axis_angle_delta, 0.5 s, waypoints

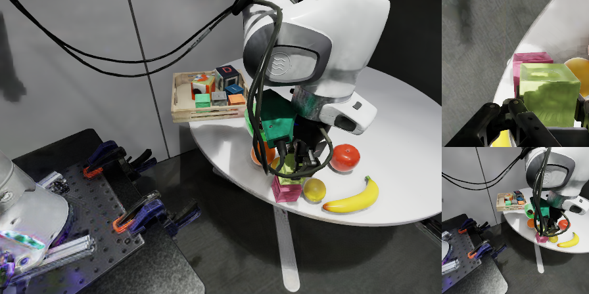R 496 -259 99, 0 0 -100, 64 77 0, 51. Camera 155 -388 493, 47 53 -71, 75 -66 0

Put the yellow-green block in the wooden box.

position: 1.5 21.8 3.0; rotation: -0.18 -0.37 0.91 2.6; gripper: 1.1
